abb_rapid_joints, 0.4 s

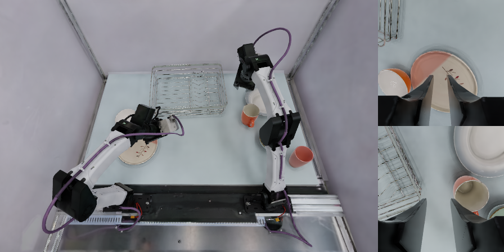R joints 13 125 135 -72 15 29, 483 -217 211, 51 -14 -85, -32 -95 -4, 36. L joints -26 70 56 -43 6 48, 269 187 149, 45 -32 -83, -88 -32 -35, 21. Camera -176 11 955, 52 2 -86, 1 -100 -2
T_ROB_R: MoveAbsJ [13.1,125.0,135.1,-71.6,14.6,28.7], vmax, fine, tool0;
T_ROB_R: g_MoveTo 35.9;
T_ROB_L: MoveAbsJ [-26.3,70.4,56.0,-43.0,5.5,47.7], vmax, fine, tool0;
T_ROB_L: g_MoveTo 21.2;

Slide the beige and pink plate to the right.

T_ROB_R: MoveAbsJ [11.1,122.8,129.8,-76.1,14.7,34.2], vmax, fine, tool0;
T_ROB_R: g_MoveTo 35.2;
T_ROB_L: MoveAbsJ [-42.3,61.4,40.5,-35.5,-21.0,30.3], vmax, fine, tool0;
T_ROB_L: g_MoveTo 21.0;
